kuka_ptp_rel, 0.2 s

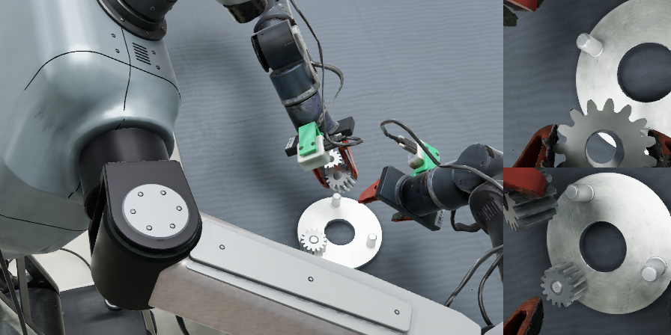R joints 25 146 -74 10 -68 11, 353 -93 113, -32 42 -85, 74 -45 -50, 57. L joints -7 148 -47 60 62 8, 324 -2 91, 28 -60 -75, -85 21 -49, 42. Camera -2 -611 1049, 17 56 -81, 96 -28 0

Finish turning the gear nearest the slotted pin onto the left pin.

R: PTP_REL {A1 -0.22, A2 -0.98, A3 2.82, A4 -3.97, A5 0.88, A6 0.06}
R: GRIP(57.6)
L: PTP_REL {A1 -0.68, A2 -0.02, A3 -0.90, A4 -2.71, A5 -0.83, A6 -2.58}
L: GRIP(0.0)
